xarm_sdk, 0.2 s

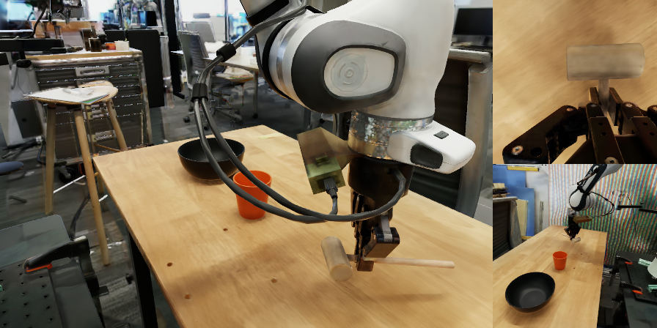R 534 -182 63, -1 1 -100, 58 81 0, 11. Camera 184 -417 380, 50 77 -40, 84 -54 0
arm.set_servo_cartesian([534.4, -181.7, 63.3, -179.9, -0.6, 144.4])
arm.set_gripper_position(108)

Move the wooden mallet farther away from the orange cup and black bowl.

arm.set_servo_cartesian([539.4, -219.4, 50.6, -179.8, -0.3, 144.5])
arm.set_gripper_position(0)
